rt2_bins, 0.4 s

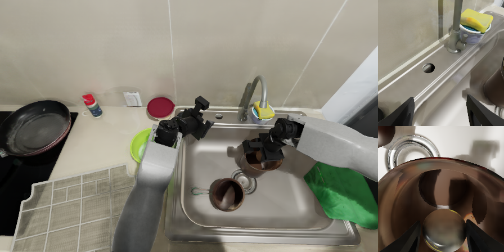R 502 -239 33, 6 8 -100, 99 9 7, 48. L 595 -12 144, 61 -65 -46, -73 -68 0, 55. Base. Head 0 54. Camera 160 60 712, 58 -1 -81, 0 -100 1

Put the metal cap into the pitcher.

0 134 127 106 128 126 127 135 128 128 128 128 128 128 98 128 128 128 128 128
